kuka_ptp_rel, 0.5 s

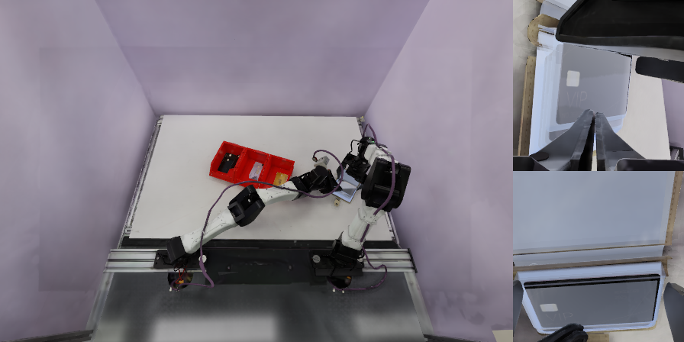R joints -19 113 77 -48 4 19, 338 -418 32, 10 -11 -99, -61 -79 2, 88. L joints -62 167 140 3 6 -65, 308 -367 30, 35 -85 -39, -23 -48 85, 0. Camera -169 13 969, 52 0 -86, 0 -100 0

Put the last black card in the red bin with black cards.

R: PTP_REL {A1 0.19, A2 0.15, A3 0.71, A4 -0.97, A5 0.34, A6 0.19}
L: PTP_REL {A1 0.01, A2 0.19, A3 0.21, A4 0.00, A5 -0.04, A6 -0.03}
